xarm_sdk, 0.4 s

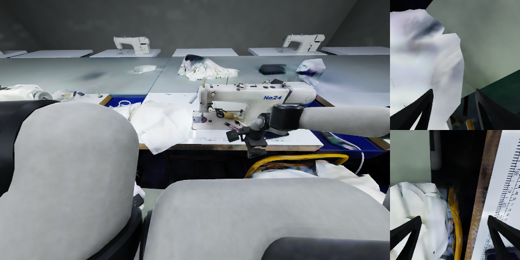R 344 -179 328, -1 0 -100, 100 1 -1, 89. L 105 358 167, 18 8 -98, -67 -72 -18, 55. Base. Camera 63 59 754, 69 0 -73, -2 -100 -1
right.set_servo_cartesian([343.9, -178.9, 328.0, -179.5, 0.1, 90.9])
right.set_gripper_position(838)
left.set_servo_cartesian([105.0, 358.1, 167.5, -169.4, -4.1, -43.9])
left.set_gripper_position(522)
base.move(0.0, 0.0, 0.0)

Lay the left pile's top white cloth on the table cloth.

right.set_servo_cartesian([343.3, -180.2, 320.3, -179.4, 0.3, 90.7])
left.set_servo_cartesian([102.6, 361.5, 146.9, -167.6, -2.7, -44.8])
left.set_gripper_position(531)
